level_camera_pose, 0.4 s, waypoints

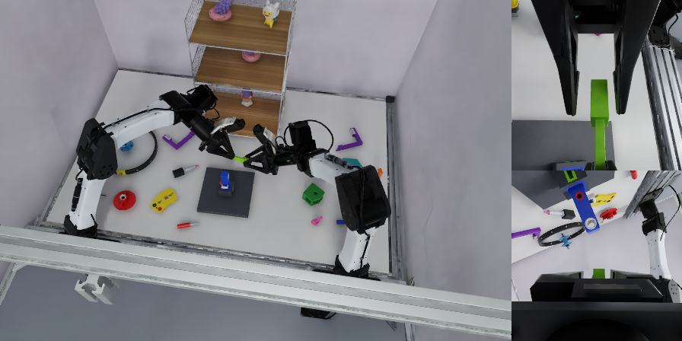R -16 1019 685, -96 29 5, -17 -39 -91, 32. L -69 1007 698, 69 61 -39, -18 -38 -91, 6. Camera 1202, 1 84 54, 100 -1 0
R496755421404529505483461409032 L483752424569561461482462409006

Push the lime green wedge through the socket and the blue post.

R496754421404528505484461409000 L483752424569561461482462409000
